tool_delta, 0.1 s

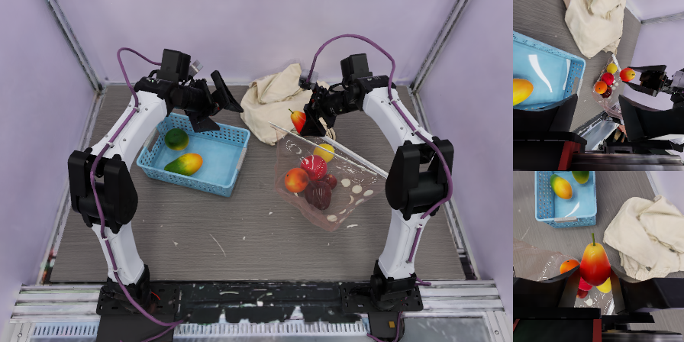R 141 767 619, -76 62 21, 32 7 94, 58. L -78 725 608, 60 68 43, 71 -69 10, 88. Camera 943, 0 86 52, 100 0 0

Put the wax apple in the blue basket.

R561491500501517480481 L490547508476489504501
